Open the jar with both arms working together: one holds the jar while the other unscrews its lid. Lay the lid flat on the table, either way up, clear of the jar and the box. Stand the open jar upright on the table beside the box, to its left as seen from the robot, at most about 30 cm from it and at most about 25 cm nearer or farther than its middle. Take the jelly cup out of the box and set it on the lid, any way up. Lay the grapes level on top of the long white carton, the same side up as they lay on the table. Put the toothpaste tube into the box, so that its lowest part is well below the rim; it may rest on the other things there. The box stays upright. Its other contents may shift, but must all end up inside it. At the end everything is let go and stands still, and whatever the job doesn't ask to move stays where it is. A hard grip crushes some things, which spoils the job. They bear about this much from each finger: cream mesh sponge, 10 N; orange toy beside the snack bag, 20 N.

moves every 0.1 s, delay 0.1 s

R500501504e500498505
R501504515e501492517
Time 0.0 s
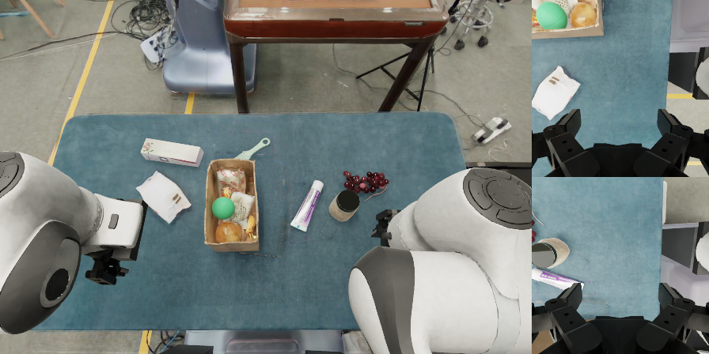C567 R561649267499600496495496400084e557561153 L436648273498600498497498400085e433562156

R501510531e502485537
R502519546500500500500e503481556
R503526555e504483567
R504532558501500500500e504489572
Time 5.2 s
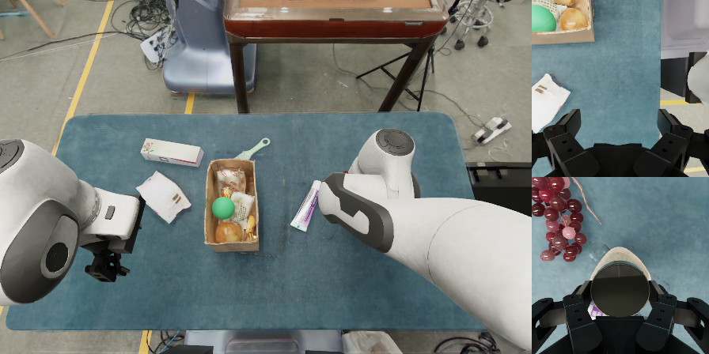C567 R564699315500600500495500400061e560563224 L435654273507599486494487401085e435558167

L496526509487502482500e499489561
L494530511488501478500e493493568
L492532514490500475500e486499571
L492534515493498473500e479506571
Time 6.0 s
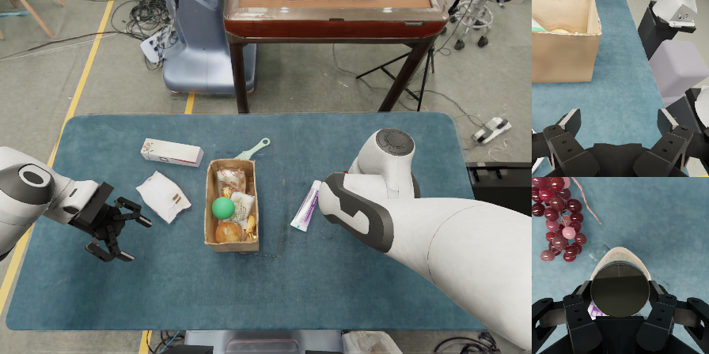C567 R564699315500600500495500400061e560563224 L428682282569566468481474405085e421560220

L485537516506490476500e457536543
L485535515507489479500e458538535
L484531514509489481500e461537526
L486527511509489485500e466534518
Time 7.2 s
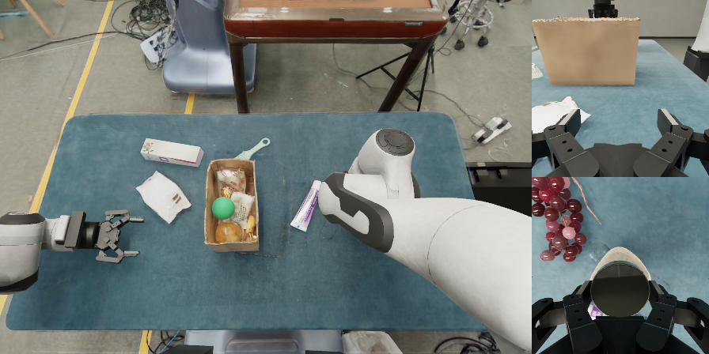C567 R564699315500600500495500400061e560563224 L417706291597525502502500400085e392586242

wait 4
R498488500
R496475500
R482458500500497500490
R470451500500495500490
R459455499500494500490
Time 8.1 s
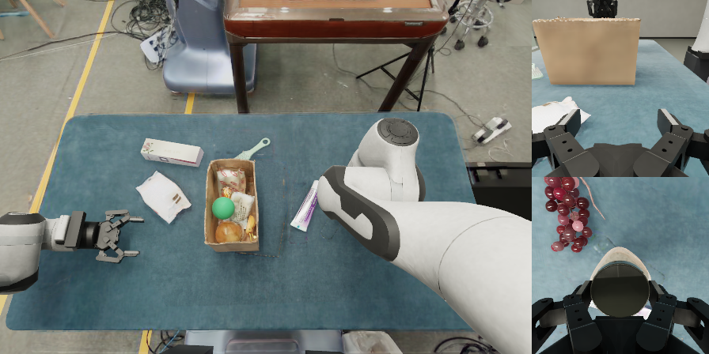C567 R560688315500600500498500400061e559560218 L417706291597525502502500400085e393586243

R459460500499494500490
R460461500499493500490
R459460501500493500490
R458459499500494500490
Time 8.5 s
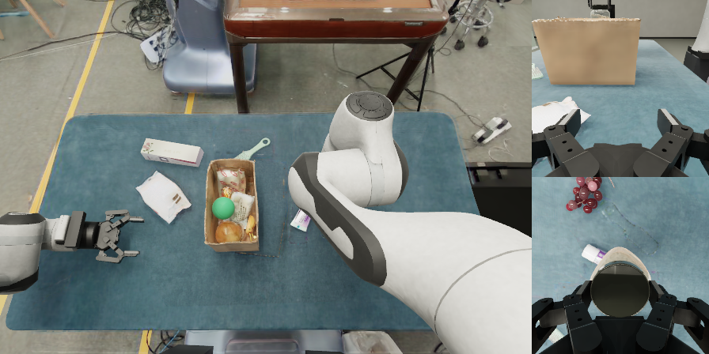C567 R540669316500600500510500401061e556557209 L417706291597525502502500400085e393586243

R458460498499494500490
R459460500499493500490
R460460501500493500490
R464468499500495500490
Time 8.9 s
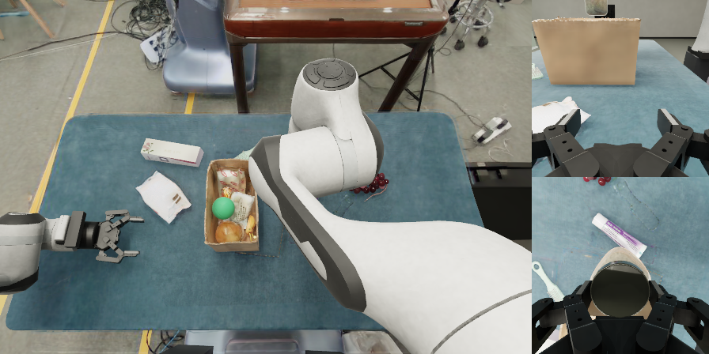C567 R524655315500600500520500402061e553556205 L417706291597525502502500400085e393586243

R468476497500496500490
R471483497499496500490
R470485498499496500490
R467488498500496500490
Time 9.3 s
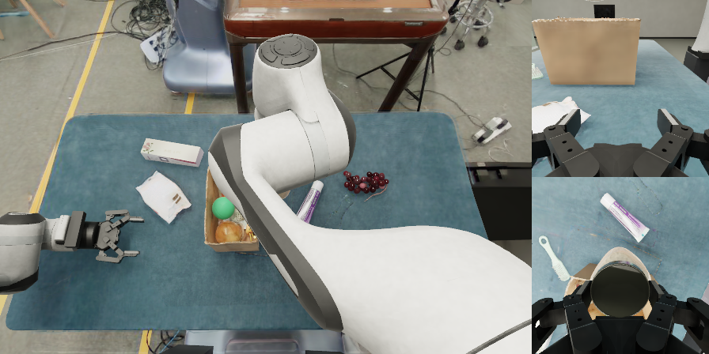C567 R510646314500600500527500404061e551556205 L417706291597525502502500400085e393586243

R467490496500496500490
R467493494500495500490
R467494495500496500490
R467497496500496500490
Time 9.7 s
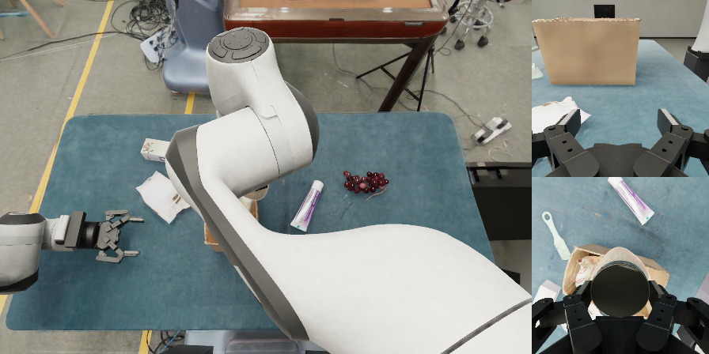C567 R496643312499600500533500406061e549557207 L417706291597525502502500400085e393586243

R467499495500496499490
R467498495500496499490
R467497494500496500490
R468497494500496500490
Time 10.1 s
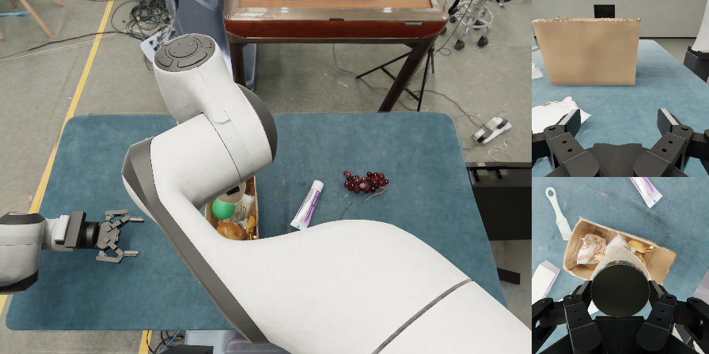C567 R480643310500600500540500408061e545559211 L417706291597525502502500400085e393586243

R468499495500496500490
R467503494500496499490
R468505494500496500490
R471510493500496500490
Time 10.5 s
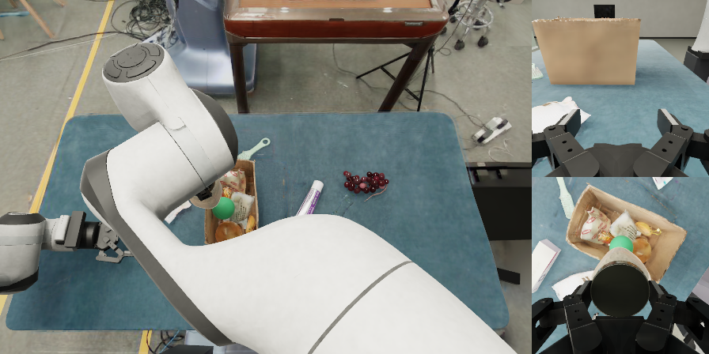C567 R468645307500600500545500411061e542561215 L417706291597525502502500400085e393586243

R472513493500495500490
R475519492500495499490
R476521492500496500490
R481524493501496500490
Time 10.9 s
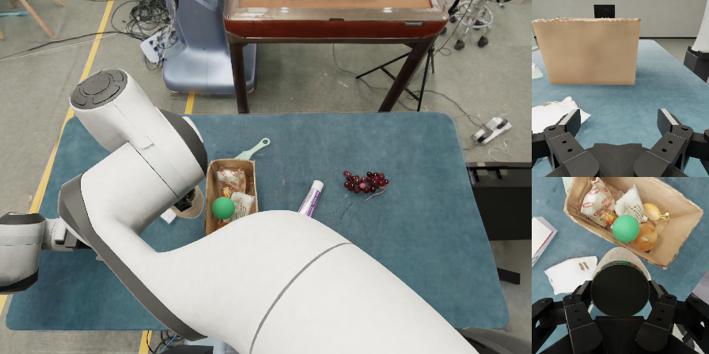C567 R456652303500600499552499414061e537563219 L417706291597525502502500400085e393586243

R484525493501496500490
R486527492501496500490
R485527492500496501490
R486527493500496500490
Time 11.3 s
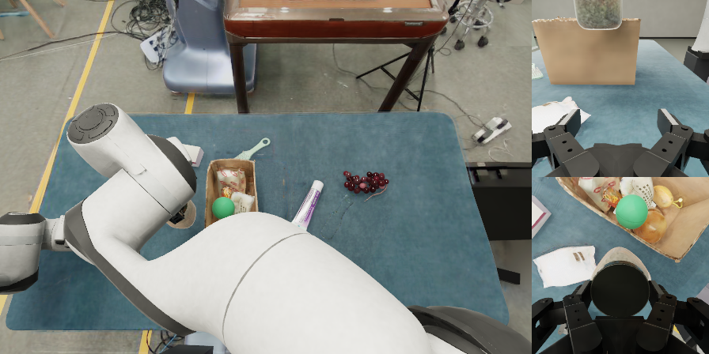C567 R449664300500600499557499418061e534566222 L417706291597525502502500400085e393586243

R485527493500496500490
R485527493501496500490
R485527492501496500490
R486527492501496500490
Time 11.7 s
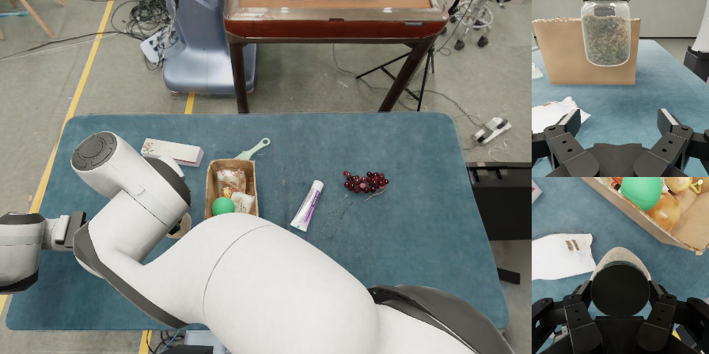C567 R443678296501600499563499422061e529571227 L417706291597525502502500400085e393586243

R485527493500496501490
R487526495500497501490
R489522496501497500490
R491515497
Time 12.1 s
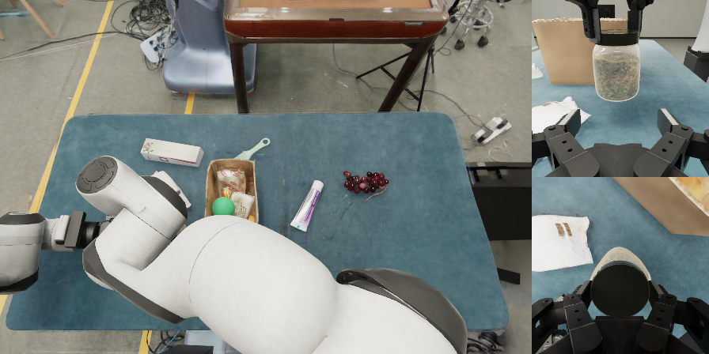C567 R438689293500600499567499425061e526575230 L417706291597525502502500400085e393586243

R494511499
R497510501500499500490
R498511502
R497508501
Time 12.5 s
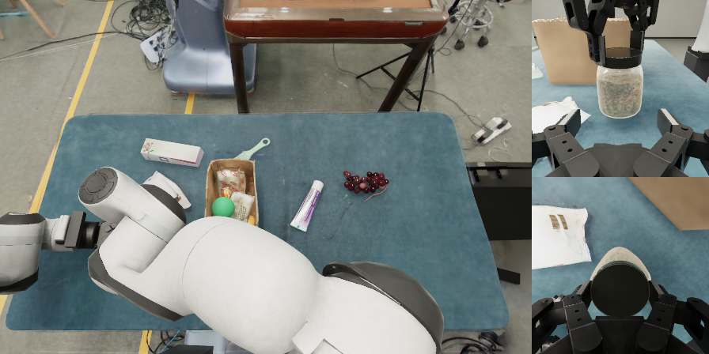C567 R436696292500600499568499427061e523578232 L417706291597525502502500400085e393586243

R497504500
R499503501
R499505501
R499506502
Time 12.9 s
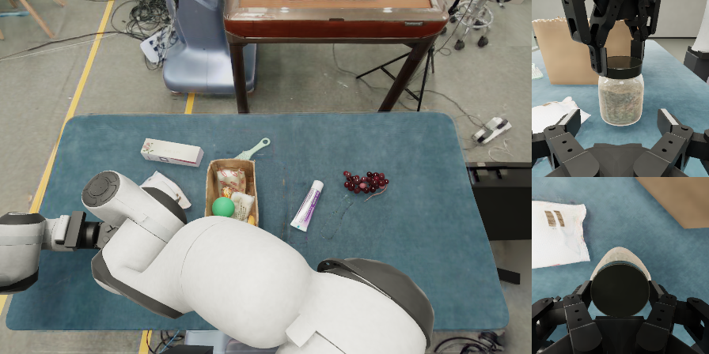C567 R436698291500600499568499427061e522579233 L417706291597525502502500400085e393586243

R499505501
R499504501
R499503501
R499503501
R499503501
R499503501
R499503501
R499503501
R499503501
R499503501 L510502500
R499503501 L520505500
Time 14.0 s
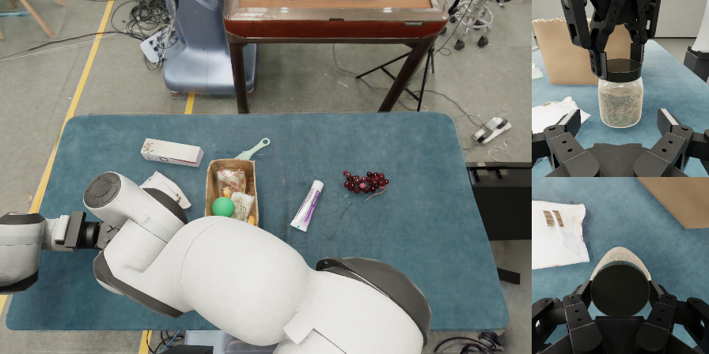C567 R436699291500600499568499427061e522580234 L418706291597525502502499400085e393586243

R499503501 L528508500
R499503501 L527509500
R499503501 L515505500
R499503501 L512503500
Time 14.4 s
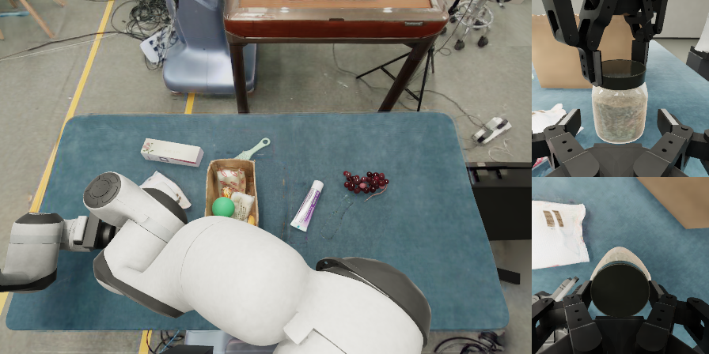C567 R436699291500600499568499427061e522580234 L428709291597525502502499400085e396586244

R499503501 L512503500
R499503501 L516504500
R499503501 L513505500
R499503501 L509503501
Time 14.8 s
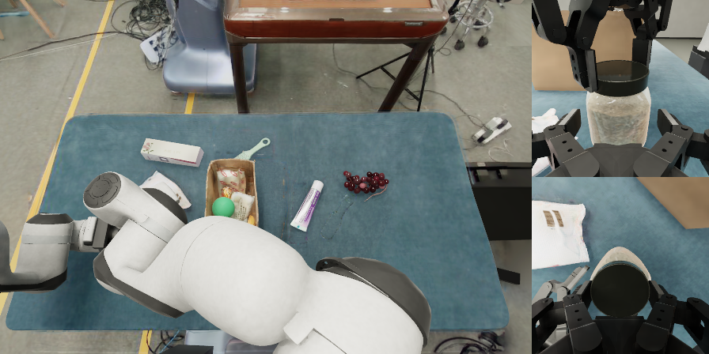C567 R436699291500600499568499427061e522580234 L433710291597525502502499400085e397586245

R499503501 L507502500
R499503501 L508502500
R499503501 L508503500
R499503501 L507503501
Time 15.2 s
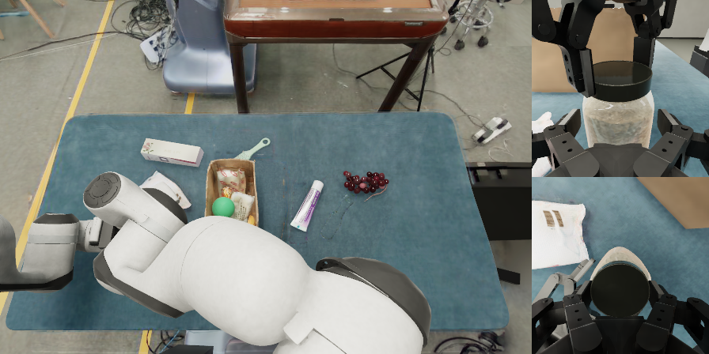C567 R436699291500600499568499427061e522580234 L436711291597525502502499400085e398586246

R499503501 L505502501
R499503501 L503501500500500500460
R499503501 L501501500500500500460
R499503501 L501501500500500500460
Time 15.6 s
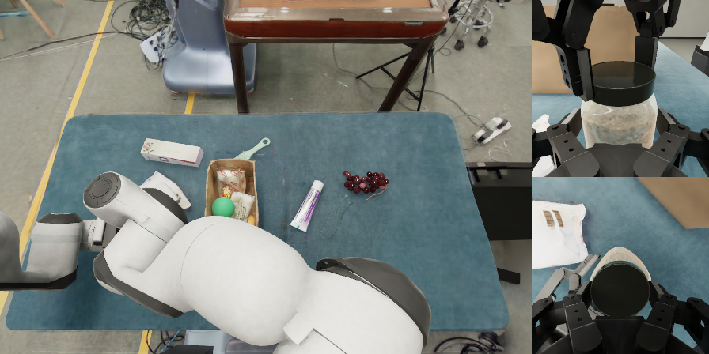C567 R436699291500600499568499427061e522580234 L438711291597525502502499400071e399586246

R499503501 L500501500500500500460
R499504501 L501501500500500500460
R499503501 L501501500500500500460
R499503501 L501501500500500500460
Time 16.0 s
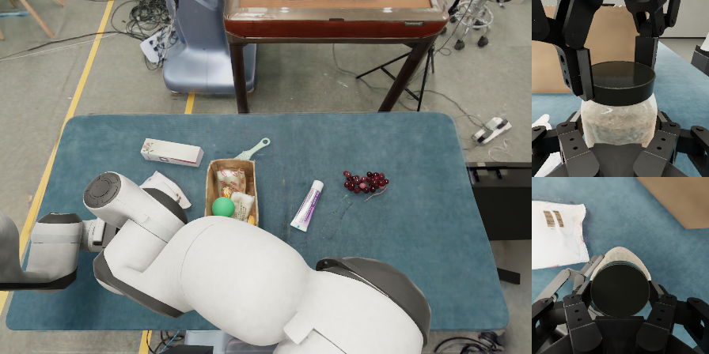C567 R436699291500600499568499427061e522580234 L437711291597525502502499400069e398586246

R499503501
R499503501
R499503501
R499503501500493500490
R499503501500486500490
R499503501500478501490
R499503501500473501490
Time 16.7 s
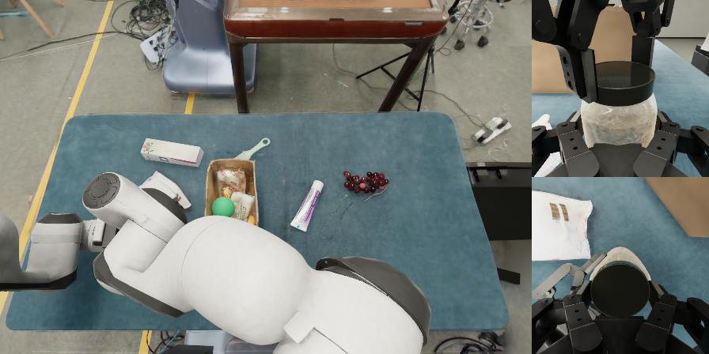C567 R436699291501600500582499442061e523580234 L437711291597525502502499400069e398586246

R499503501500470501490
R499503501500468500490
R499503501499468500490
R499503501499469500490
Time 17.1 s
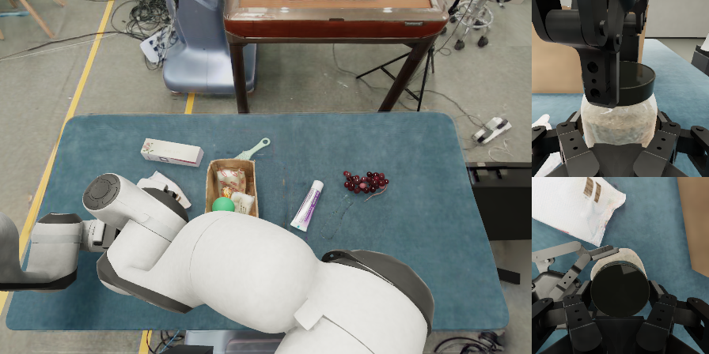C567 R436699291501600500597499477061e524580236 L437711291597525502502499400069e398586246

R500500500500500500490
R500500500500500500490
R500500500501490499490
R500500500500496500490
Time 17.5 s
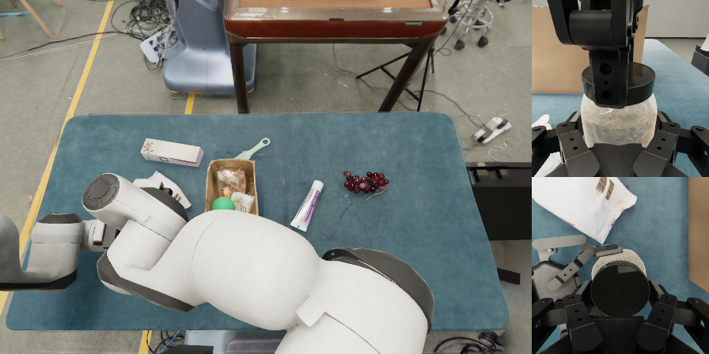C567 R436699291501600501600499491061e525580236 L438711291597525502502499400069e398586246

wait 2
R500502500
R500504500
R500504500500493500490
R500503500500487500490
R500503500499479500490
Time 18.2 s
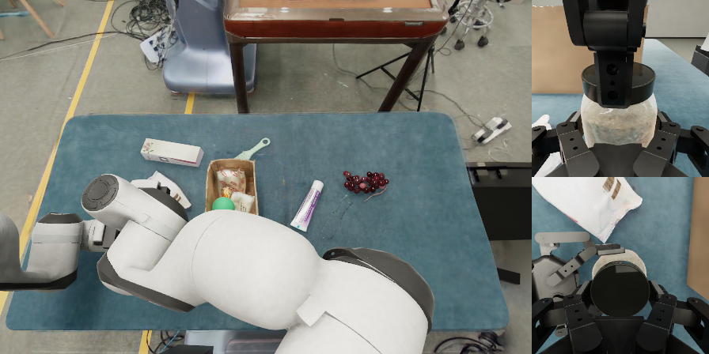C567 R436699291501600501600498503061e525581237 L438711291597525502502500400069e398586246

R500504500499473500490
R500503500499472500490
R500503500500472500490
R500503500499472500490
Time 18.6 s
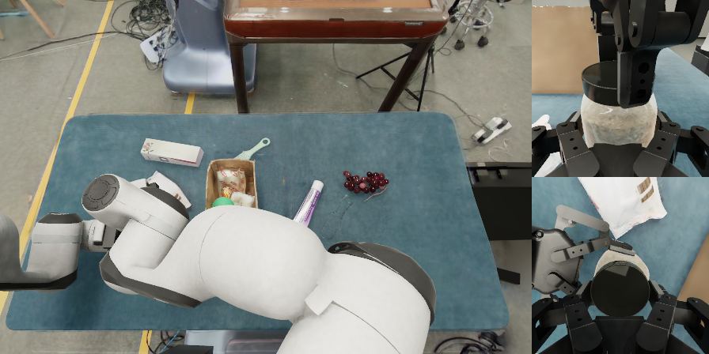C567 R436699292501600501592498539061e526581238 L438711291597525502502500400069e398586246

R500503500499472500490
R500503500499477500490
R500503500500482500490
R500501500500491499490
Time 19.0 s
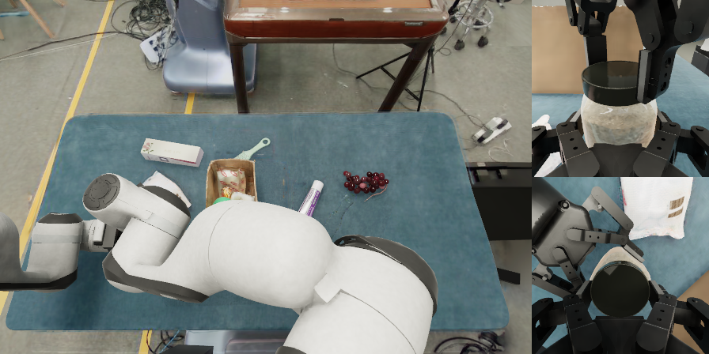C567 R436699292501600501569499572061e528582240 L438711291597525502502500400069e398586246

R500498500
R500495500
R500492500
R500490500
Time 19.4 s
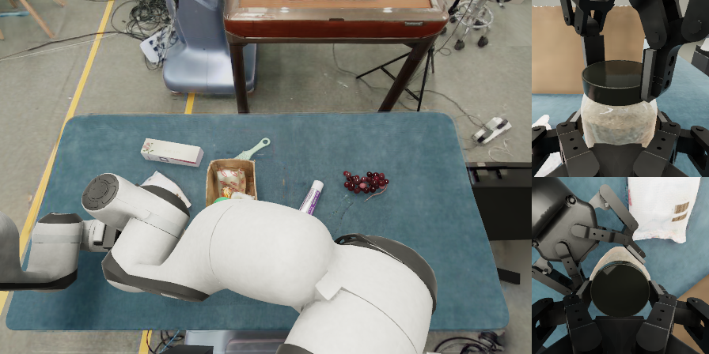C567 R436699292502600501568498573061e529582241 L438711291597525502502500400069e398586246

R500489500
R500492500
R500496500
hold
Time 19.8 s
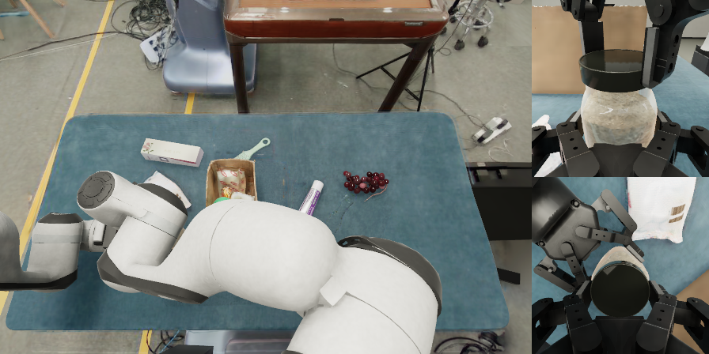C567 R436696292502600501568498573061e529581240 L438711291597525502502500400069e398586246

hold
hold
hold
hold
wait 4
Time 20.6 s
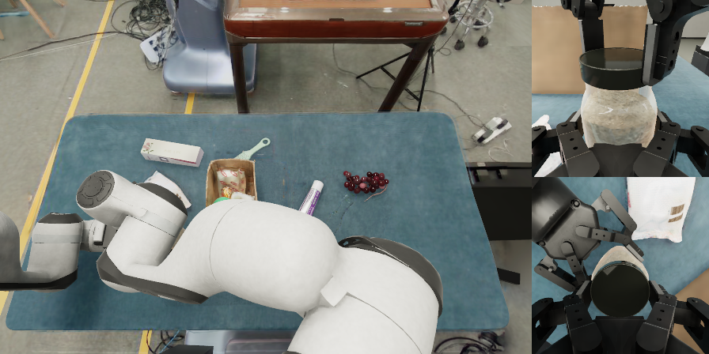C567 R436696292502600501568498573061e529581239 L438711291597525502502500400069e398586246

hold
R503499493500496500490 L499501499500500501517
R505498486500491500490 L499501499500500501517
R509497477500487501490 L499501499500500501517
R511498472500484501490 L498499500500500500510
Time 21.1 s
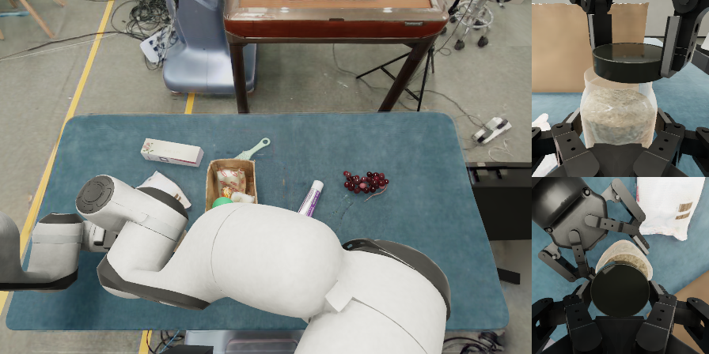C567 R437695286502600501558499581061e531578237 L438712291597526502502499400084e398586246

R512501472500483501490 L489495501
R511503475501483500490 L480493500
R508509479501483501490 L472491499
R507514482500483501490 L471491498
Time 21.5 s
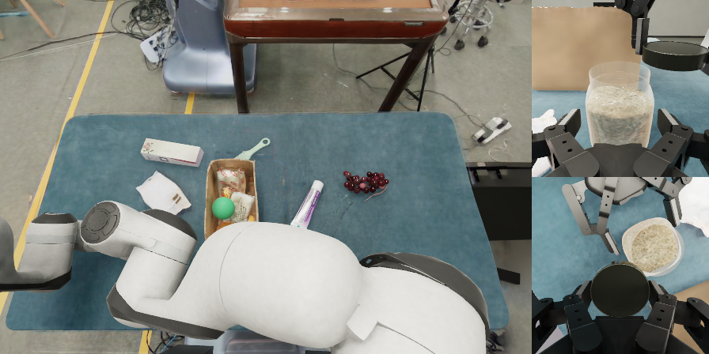C567 R441696276501600501538499593061e534574234 L433711291597526502502500400085e397586245

R507517484500483501490 L472492499
R507516485500483500490 L473492499
R505516483500483501490 L476493499
R505516483500483501490 L479494499
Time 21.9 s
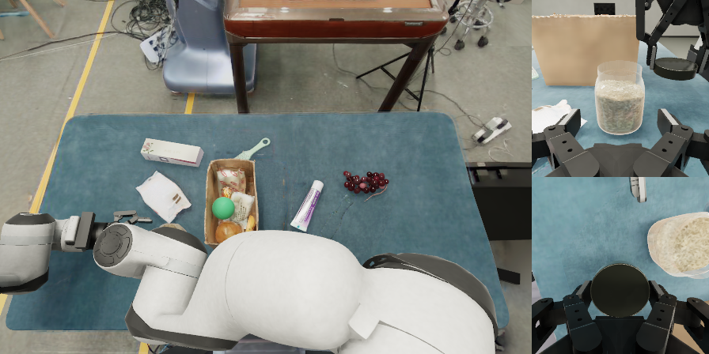C567 R445703268501600501509499600061e536573234 L420707291597526502503500400085e394586243

R506517484501483501490 L489497500
R506517483501483500490 L497499500
R505516483500484501490
R505516484500485501490
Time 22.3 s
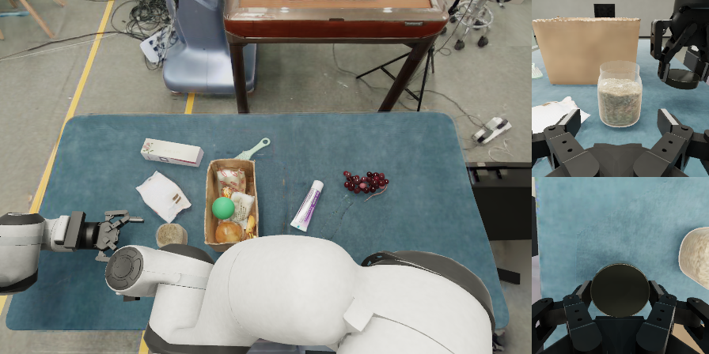C567 R447709261501600502486498599061e536574235 L417706291597526502502499400085e393586242

R504518488500491501490
R503517492
R500515495
R500512496
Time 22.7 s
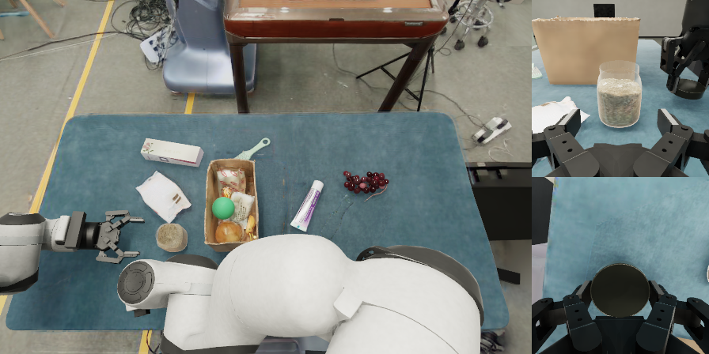C567 R449715256500600501476499597061e535576237 L417706291597526502502499400085e393586242

R500508496
R499508498
R499508499
R499509499
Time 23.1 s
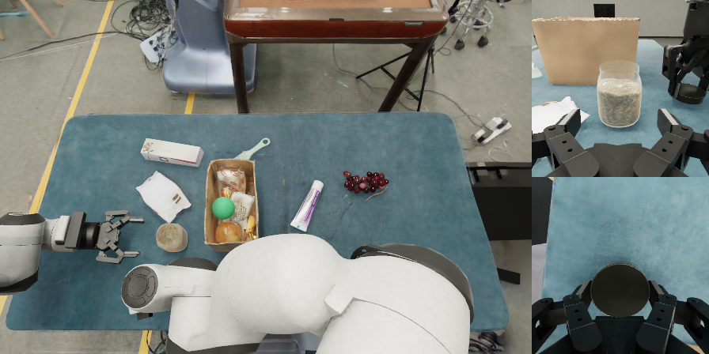C567 R450718255500600501476499597061e534577238 L417706291597526502502499400085e393586242

R499509500
R498508500
R498506500
R498503500
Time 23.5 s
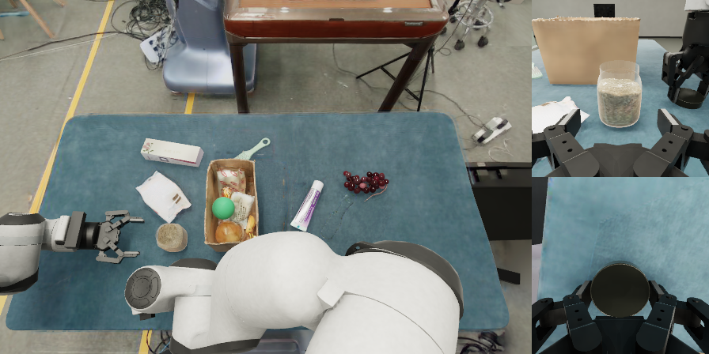C567 R450721254500600501476499597061e533579239 L417706291597526502502499400085e393586242

R498501501
R498501501
R498501501
R498501501
R498501501
R498501501
R498501501
R498501501500499500521
R498501501500499500521
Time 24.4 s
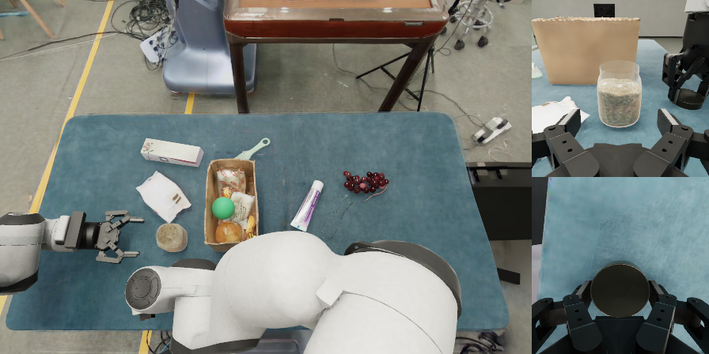C567 R450721254500600501475499597061e532579239 L417706291597526502502499400085e393586242

R499501501500500500521
R500500499500500500514
R500488499500500500505
R500476500
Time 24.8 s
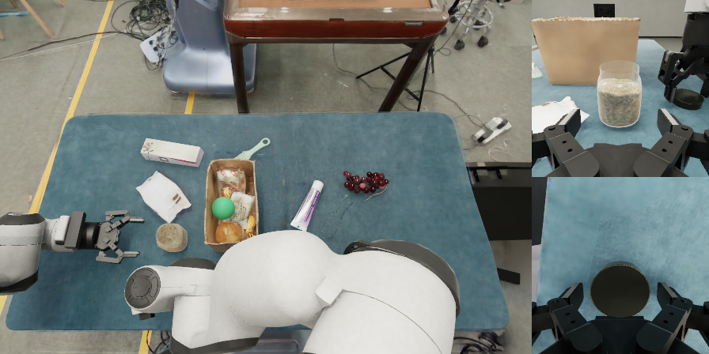C567 R449721255499600501475499597081e534577238 L417706291597526502502499400085e393586242

R504458504
R507450508500499501500
R512451518499499502500
R516457525498499503500
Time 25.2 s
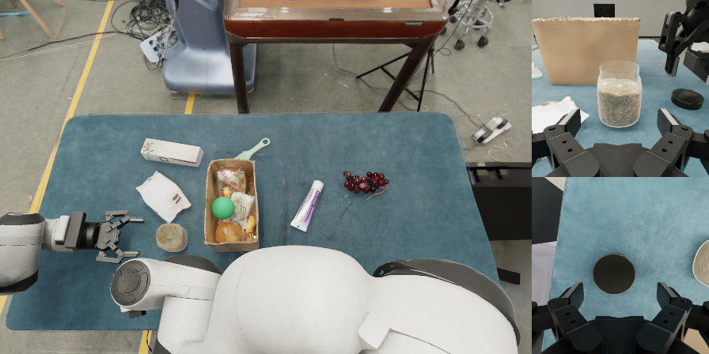C567 R450704258498600502475497597081e540570231 L417706291597526502502499400085e393586242

R518460530497499504500
R517460529497499504500
R517461528498498503500
R515463528498498503500
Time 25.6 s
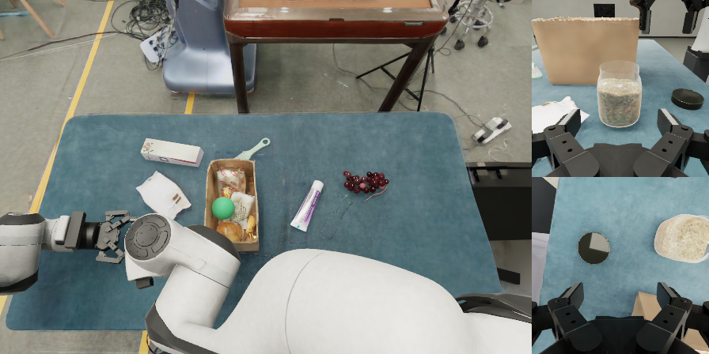C567 R458685272492600499473498596081e550563223 L417706291597526502502499400085e393586242

R515473527498499503500
R514481524498499503500
R513489523498499503500
R513491524498499503500
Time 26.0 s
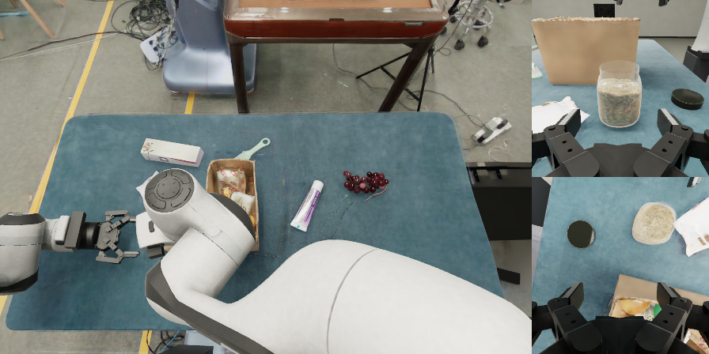C567 R463677283488599498473499596081e555561220 L417706291597526502502499400085e393586242

R513497527498498503500
R514501527498498503500
R513505527
R512506526499499502500
